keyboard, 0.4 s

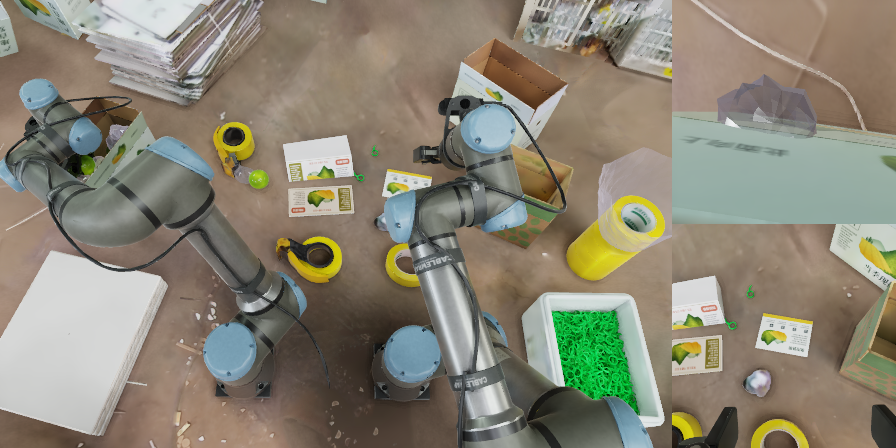R 231 847 599, 1 89 46, 100 -1 -2, 87. L -713 1110 763, -13 99 4, 25 0 97, 57. Camera 1269, -1 89 46, 100 1 0

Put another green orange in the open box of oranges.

L> a1 f4 z15
